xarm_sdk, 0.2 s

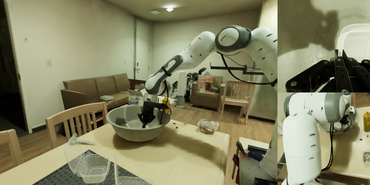R 659 25 37, 5 27 -96, 51 82 26, 3. Camera 229 747 463, 54 -81 -23, -83 -56 2
arm.set_servo_cartesian([658.9, 24.5, 37.2, 165.0, -5.7, 149.8])
arm.set_gripper_position(31)

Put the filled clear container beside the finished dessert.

arm.set_servo_cartesian([658.4, 24.6, 50.7, 165.1, -5.6, 149.7])
arm.set_gripper_position(1)
